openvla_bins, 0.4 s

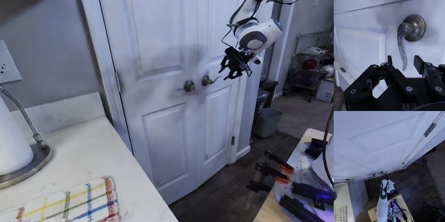R 329 -211 947, -38 42 82, -47 -85 22, 48. Camera 319, -7 -90 -44

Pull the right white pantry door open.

128 128 128 128 128 128 142
